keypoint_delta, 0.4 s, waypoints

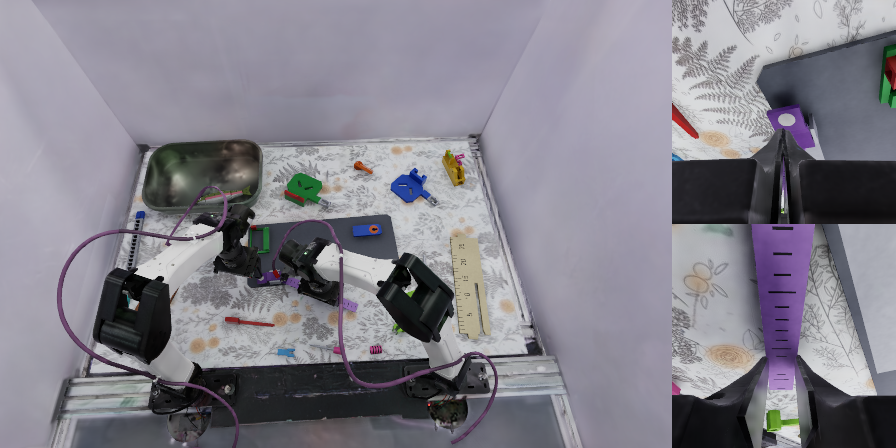R 3 945 292, 3 100 0, 37 -2 93, 24. L -207 912 347, 0 100 0, 20 0 98, 0. Camera 966, 1 88 48, 100 -1 0

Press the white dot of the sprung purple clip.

R500500500509500522492500478 L500510504501500498501500498
